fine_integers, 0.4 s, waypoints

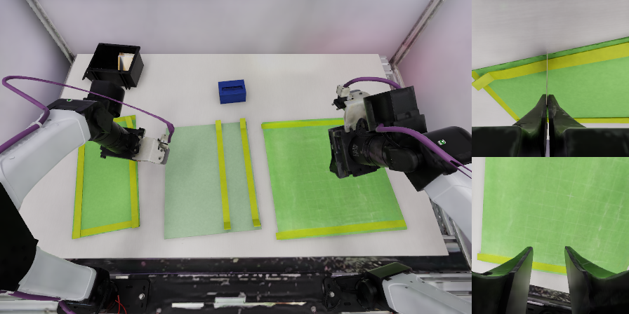R 260 -232 170, 50 14 -86, 27 -96 0, 35. L 347 294 74, 20 -10 -97, -96 19 -22, 1. Camera 3 8 709, 45 -1 -89, -1 -100 1
26022,-23175,16958,-29332,-4083,-8167,3530,34710,29372,7420,-19109,23494,-3119,60

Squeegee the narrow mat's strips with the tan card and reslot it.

26022,-23173,16959,-29323,-4107,-8140,3633,40134,30635,6322,-19024,23882,-2880,0
